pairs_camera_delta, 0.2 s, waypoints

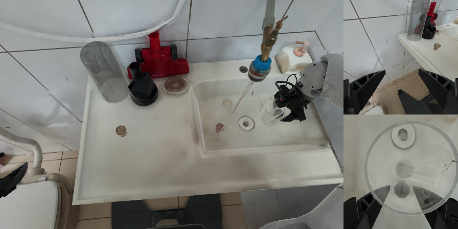R 439 -9 777, -6 45 89, -28 -87 42, 56. L -443 130 532, 28 -43 86, 94 31 -15, 90. Camera 629, 0 -44 -90

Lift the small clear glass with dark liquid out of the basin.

R: position x=+1 y=+1 z=+4 grip=-6
